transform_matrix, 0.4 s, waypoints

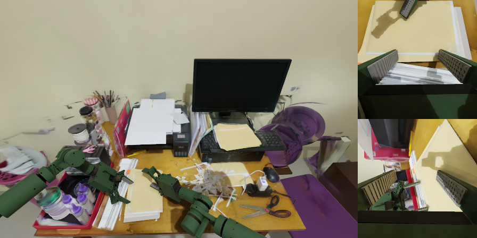R 580 155 58, 56 71 -43, -26 -34 -90, 85. L 525 233 14, 3 -53 -85, -100 -6 0, 85. Base. Camera 110 0 802, 78 0 -63, 0 -100 0
right matrix: 0.788 -0.263 0.557 0.580 -0.616 -0.339 0.711 0.155 0.002 -0.903 -0.429 0.058; gripper: 0.085
left matrix: 0.052 -0.998 0.031 0.525 -0.845 -0.061 -0.531 0.233 0.532 0.002 -0.847 0.014; gripper: 0.085
base: 0.000 0.000 0.000

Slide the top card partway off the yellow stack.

right matrix: 0.786 -0.268 0.557 0.560 -0.618 -0.337 0.710 0.148 -0.002 -0.903 -0.430 0.058
base: 0.000 0.000 0.001
